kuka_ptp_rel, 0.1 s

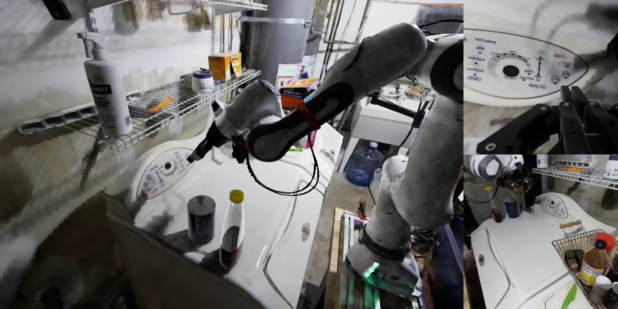R joints 7 -3 5 -135 2 174 -2, 633 136 213, 64 15 -75, -23 97 0, 3. Camera 260 658 619, 34 -78 -52, -90 -43 5

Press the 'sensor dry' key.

PTP_REL {A1 0.35, A2 2.50, A3 -0.45, A4 2.40, A5 -0.76, A6 0.11, A7 0.57}
GRIP(0.0)
